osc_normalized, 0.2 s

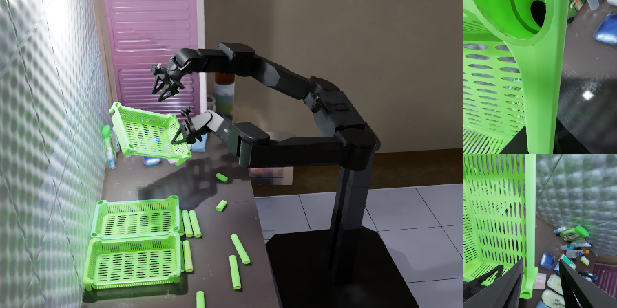R 772 -87 397, 66 8 -75, 44 -85 30, 41. L 724 -52 210, 83 -5 -56, -49 -54 -68, 12. Base. Camera 728 1523 1223, -12 -82 -56, -99 14 0

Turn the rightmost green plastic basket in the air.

[0.022, 0.044, 0.007, 0.033, 0.034, -0.066, 0.17, -0.028, -0.044, -0.046, 0.070, -0.012, -0.012, 1.00, 0.000, 0.000, 0.000]
